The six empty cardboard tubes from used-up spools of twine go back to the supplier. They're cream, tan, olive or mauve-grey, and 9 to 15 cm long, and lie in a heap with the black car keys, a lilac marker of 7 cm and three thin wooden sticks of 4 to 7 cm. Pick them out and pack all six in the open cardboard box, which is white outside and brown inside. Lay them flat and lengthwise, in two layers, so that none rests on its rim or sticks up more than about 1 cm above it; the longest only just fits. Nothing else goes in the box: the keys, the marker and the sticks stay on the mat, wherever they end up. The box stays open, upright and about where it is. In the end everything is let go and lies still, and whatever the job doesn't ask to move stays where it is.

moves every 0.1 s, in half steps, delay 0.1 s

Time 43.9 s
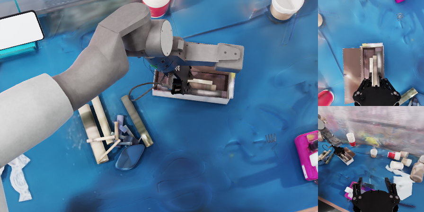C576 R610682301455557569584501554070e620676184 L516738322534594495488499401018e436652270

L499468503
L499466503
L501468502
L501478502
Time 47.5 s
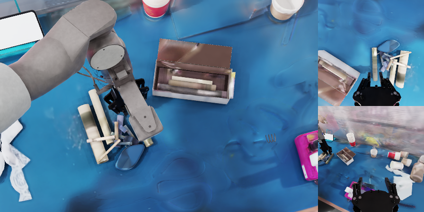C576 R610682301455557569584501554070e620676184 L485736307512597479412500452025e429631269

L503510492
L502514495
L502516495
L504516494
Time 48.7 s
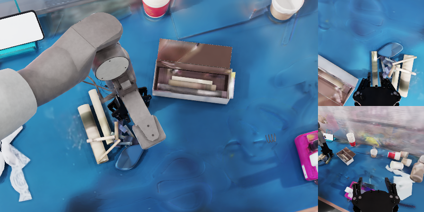C576 R610682301455557569584501554070e620676184 L486742304511597478412500453025e430634269

L502508499
L502510499
L502510499
L502508499
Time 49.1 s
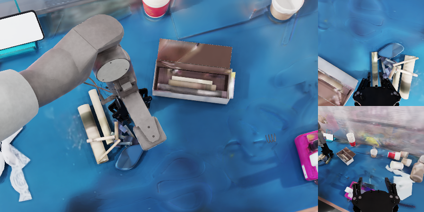C576 R610682301455557569584501554070e620676184 L487743304511597478412500453025e430635269

L500508500
L502508499
L501508497
L502506499
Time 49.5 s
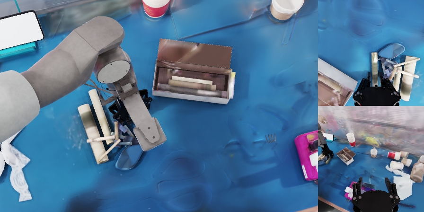C576 R610682301455557569584501554070e620676184 L487745304511597479412500453025e431635270

L500504500
hold
hold
hold
L502502499500500500484
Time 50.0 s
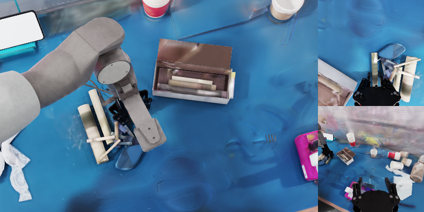C576 R610682301455557569584501554070e620676184 L487745304511597478412500453025e431635270

L502502499500500500484
L500500500500500500489
L500500500500500500495
L500500500500500500495
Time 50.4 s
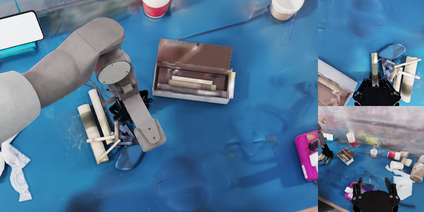C576 R610682301455557569584501554070e620676184 L487745304511597478412500453016e431636270

L500500500500500500495
L500488500500500500505
L500476500
L501468502
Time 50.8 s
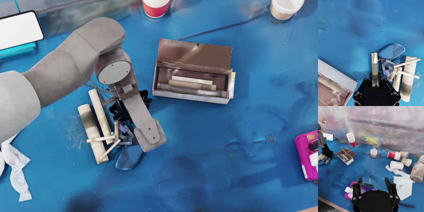C576 R610682301455557569584501554070e620676184 L487743304511597478412499453016e431634269

L501466502
L501472502
L501472502
L500470500
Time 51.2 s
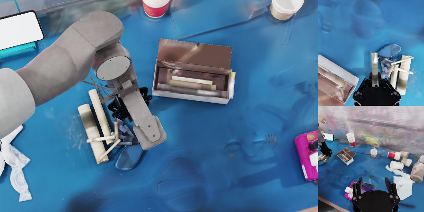C576 R610682301455557569584501554070e620676184 L487739304511597478412499453016e430632269

L501466502
L501466502
L501472502
L501484502e504478498
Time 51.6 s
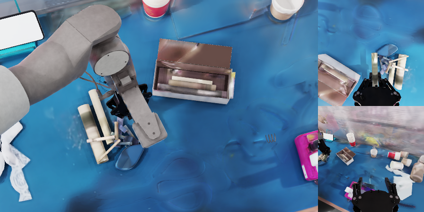C576 R610682301455557569584501554070e620676184 L487733304511597478412499453016e429628268

L502494499e506484500
L497498499
hold
hold
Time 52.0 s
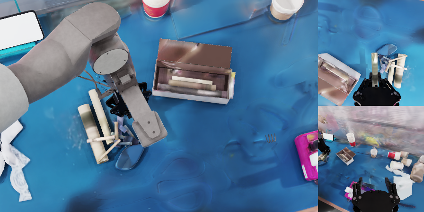C576 R610682301455557569584501554070e620676184 L487732304511597478412500453016e429626268

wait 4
L505500502502496499500e500500500
L521498509501488497500e505500502
L539498516502478495500e511502506
L556496529504468494500e517504508
L564496534503460492500e522506510
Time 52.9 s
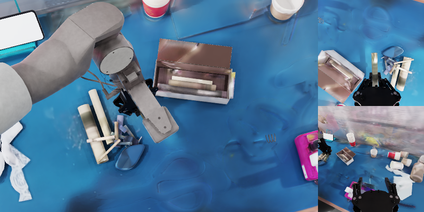C576 R610682301455557569584501554070e620676184 L494731307517597482420503440016e431626269

L568496538503454492500e524508511
L566498537500452496500e527508512
L562498534499450498500e529510512
L553500534500450500500e529510512
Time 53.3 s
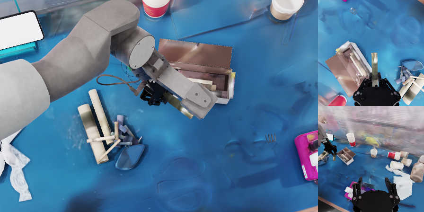C576 R610682301455557569584501554070e620676184 L506730314525596489443506418016e435627270

L543502525498452501500e526508511
L532504519494456502500e525508509
L524504511493462505500e525508507
L517504508496468506500e520506507
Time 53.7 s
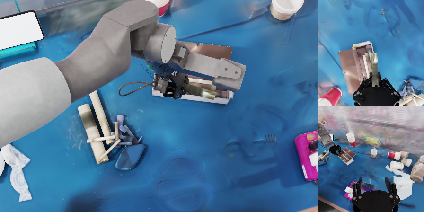C576 R610682301455557569584501554070e620676184 L513731318526596496474503404016e440629272

L512504503496478506500e515506505
L506502500497488503500e510504502
L504500500e504502500
hold
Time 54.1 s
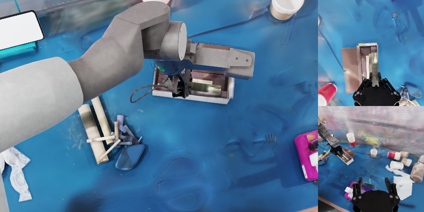C576 R610682301455557569584501554070e620676184 L515731319524597497487500401016e443630273

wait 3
L500502500
L500506500
L500508500
L500508500501498502500
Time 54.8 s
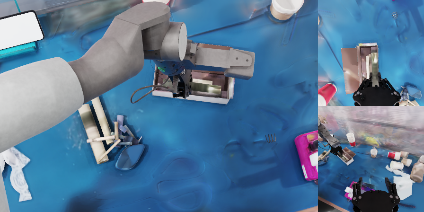C576 R610682301455557569584501554070e620676184 L515732319524597497488500401016e443630273

L501508502
L502508499e496518502
L500508500e494520500
L501506497
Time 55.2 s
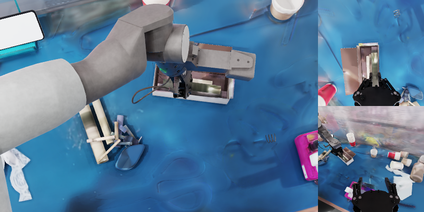C576 R610682301455557569584501554070e620676184 L516733319523597498488500401016e444632273

L498506501
L498508501
L498506501
hold
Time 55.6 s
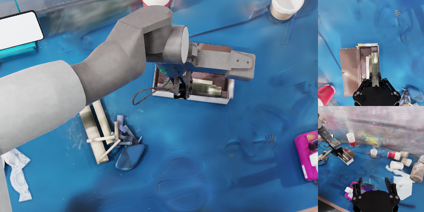C576 R610682301455557569584501554070e620676184 L516734319523597497488500401016e443633273

hold
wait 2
L498500501500500500514
L498500501500500500507
hold
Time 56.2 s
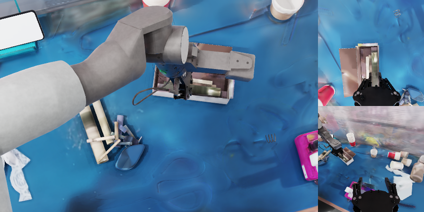C576 R610682301455557569584501554070e620676184 L516735319523597497488500401025e443634273

hold
hold
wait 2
L500488500
L500476500
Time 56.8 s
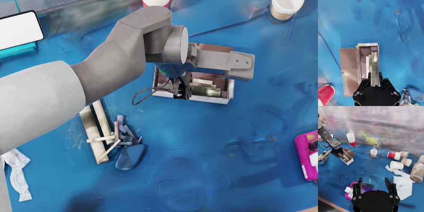C576 R610682301455557569584501554070e620676184 L515734319523597497488500401023e443633273

L503468501
L502478499
L502490499
hold
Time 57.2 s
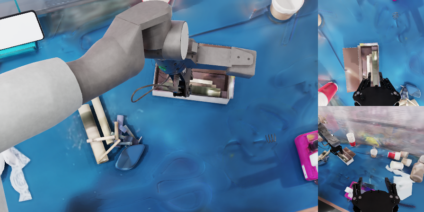C576 R610682301455557569584501554070e620676184 L515730319523597498488500401023e442631273

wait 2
L499500498500502500500e500500500
L491500493501510497500e488500497
L477502488502522495500e468502492
L461506480504532494500e453506487
L449508467503540492500e441508479
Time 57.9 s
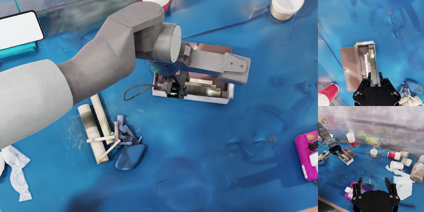C576 R610682301455557569584501554070e620676184 L512730318525597497477502403023e438631272

L439510452501546493500e433508474
L425512441500550496500e428510468
L413514428499554498500e427510461
L406514422500556500500e427510457
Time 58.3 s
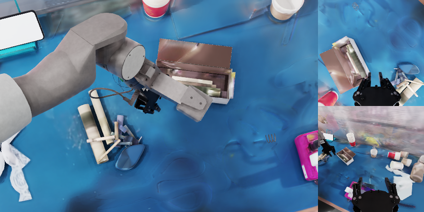C576 R610682301455557569584501554070e620676184 L496733306525596488440506420023e423633265

L403516419499556503500e433510454
L404516421498552505500e439510454
L409514430499546507500e447510457
L421510442499540507500e458508461
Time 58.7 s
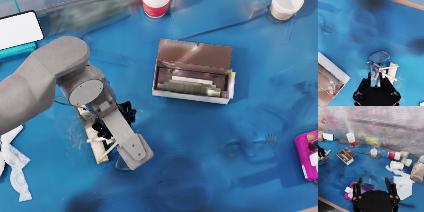C576 R610682301455557569584501554070e620676184 L478735293516597481416503445023e412634258

L440506456498530505500e470506471
L465504474499516503500e481504482
L488502488498506501500e492502492
L498502494
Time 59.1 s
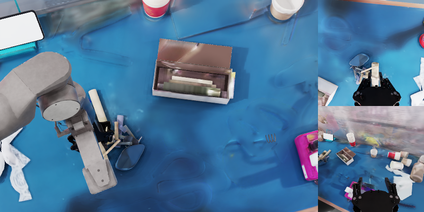C576 R610682301455557569584501554070e620676184 L468736286509597478408500461023e406635252

hold
hold
hold
L504498490500502500511
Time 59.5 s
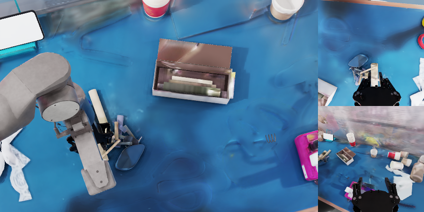C576 R610682301455557569584501554070e620676184 L467736285509597478408500462023e406635252

L509496479500502500511
L509494475500502500508
L507494480e504470500
L503504488e509470507
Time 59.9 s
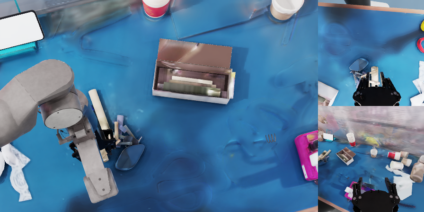C576 R610682301455557569584501554070e620676184 L470736281510597477407501462033e406634252

L498514494
L498518494
L500516496
L500516496
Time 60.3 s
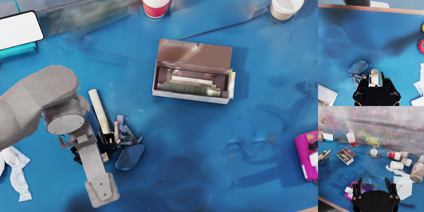C576 R610682301455557569584501554070e620676184 L469738280509597477407500463033e407632253

L500514496e508494508
L500512496e508492508
L497510499
L500510500
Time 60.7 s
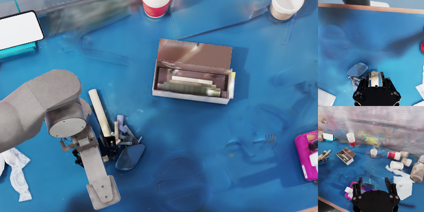C576 R610682301455557569584501554070e620676184 L470740279509597477407500463033e408632254

L500506500
L498506501
L497506503
L497508503
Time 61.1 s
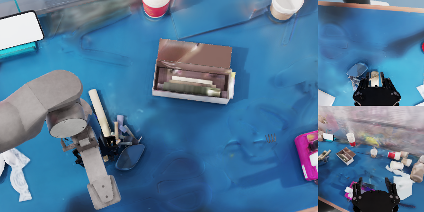C576 R610682301455557569584501554070e620676184 L470741280509597477407500463033e408632254

L499508503
L499508503
L497506503
L497506503
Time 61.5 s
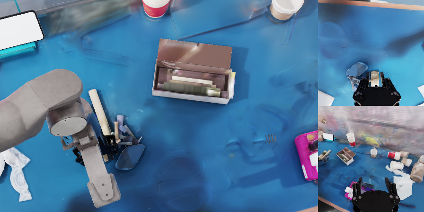C576 R610682301455557569584501554070e620676184 L469742281509597477407500463033e408633254

L497506503
L499508503
L497508503
L497508503
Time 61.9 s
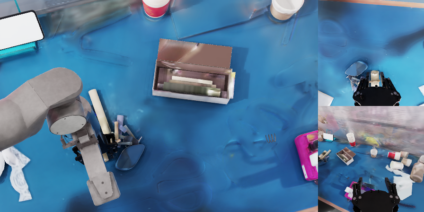C576 R610682301455557569584501554070e620676184 L469743281509597477407500463033e409633255

L498504501
hold
hold
hold
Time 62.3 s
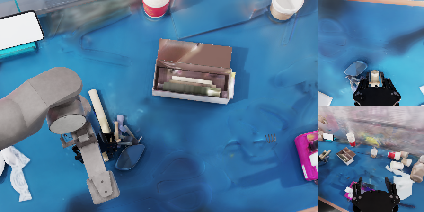C576 R610682301455557569584501554070e620676184 L469744282509597477407500463033e409634255

hold
L500502500500500500485
L500500500500500500485
L500500500500500500490
hold
